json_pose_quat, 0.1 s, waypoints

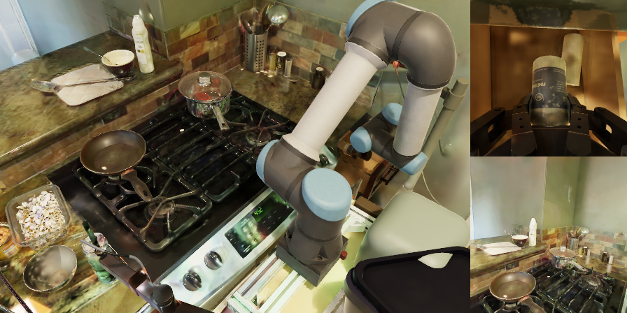R 538 130 104, 20 30 -93, 98 -5 19, 40. Camera -534 -210 1052, 52 50 -69, 69 -72 0
{"arm": {"position": [0.538, 0.130, 0.104], "rotation": [0.039, -0.702, -0.688, -0.181], "gripper": 0.040}}

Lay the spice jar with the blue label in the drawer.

{"arm": {"position": [0.534, 0.142, 0.091], "rotation": [0.089, -0.697, -0.687, -0.184], "gripper": 0.030}}
